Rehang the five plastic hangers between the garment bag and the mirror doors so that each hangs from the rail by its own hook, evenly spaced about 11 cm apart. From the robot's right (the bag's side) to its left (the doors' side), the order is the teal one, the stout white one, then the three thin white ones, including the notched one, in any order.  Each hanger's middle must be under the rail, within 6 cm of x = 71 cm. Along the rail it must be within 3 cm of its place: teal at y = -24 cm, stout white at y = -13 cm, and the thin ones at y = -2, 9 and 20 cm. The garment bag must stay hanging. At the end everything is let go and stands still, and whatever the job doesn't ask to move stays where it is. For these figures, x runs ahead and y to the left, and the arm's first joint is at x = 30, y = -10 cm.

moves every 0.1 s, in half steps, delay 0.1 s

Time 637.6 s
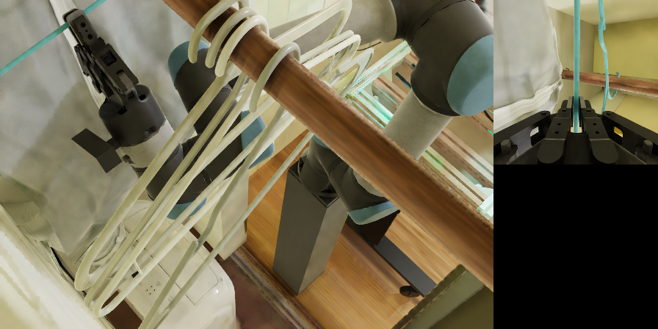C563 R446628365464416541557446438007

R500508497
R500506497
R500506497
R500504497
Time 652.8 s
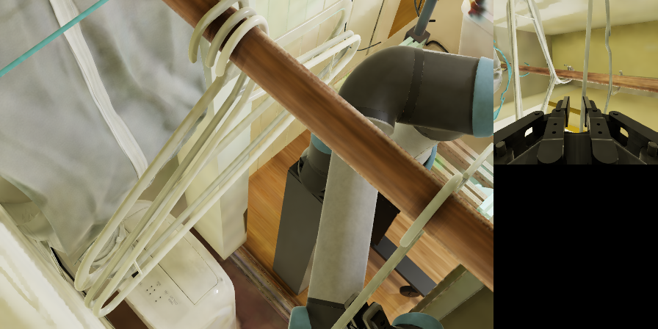C563 R526639282460418541557443441017

R433492551502494501500
R378492604502490501500
R336496657499486502500
R325504685497486500500
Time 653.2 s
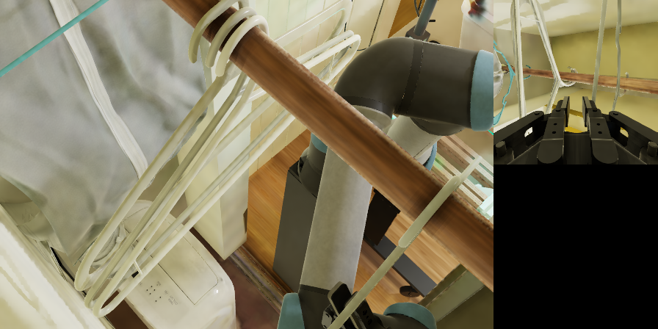C563 R519639286460417539558444441017

R365506653496488499500
R397510631497492497500
R438506586
R463504556
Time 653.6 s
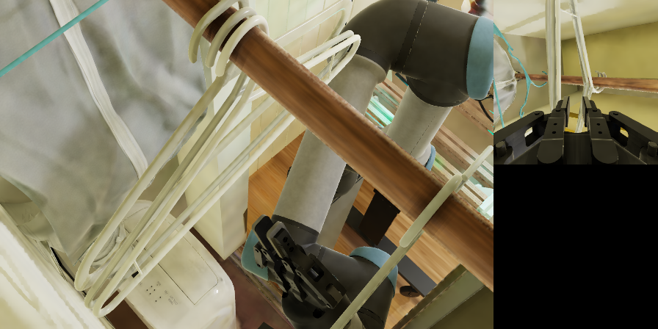C563 R502640305458418538561443445017

R480500533
R490498518
R494496510
R495496509
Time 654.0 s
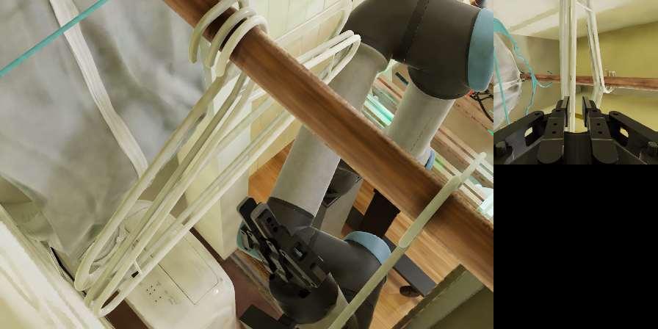C563 R498641309457418537561443445017

R496496507
R498496506
hold
hold
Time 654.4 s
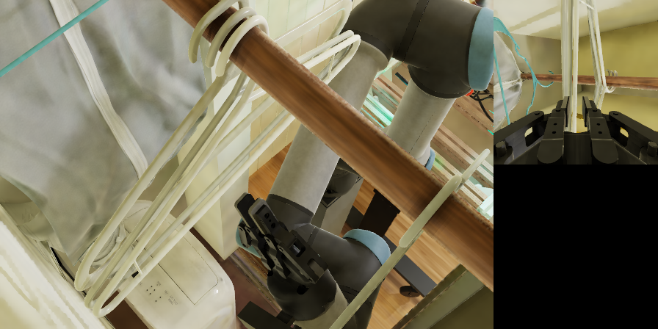C563 R498640310457418538561443446017

hold
hold
hold
hold
